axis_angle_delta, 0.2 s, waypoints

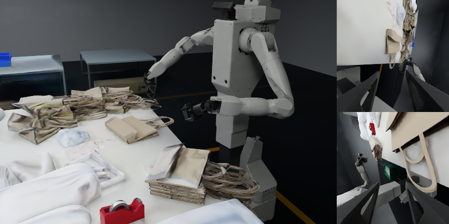R 371 -510 208, 26 84 -47, -14 -45 -88, 62. L 506 131 280, 27 -84 -47, 13 -45 88, 62. Base. Head 0 52. Camera 1547 1634 960, -49 -80 -34, -85 52 0

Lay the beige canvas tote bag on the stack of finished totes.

right rotation: -0.67 -0.69 0.29 0.5
left position: 0.0 0.0 0.0; rotation: 0.46 -0.74 0.50 0.3; gripper: 6.2
base: 1.3 -1.4 0.7
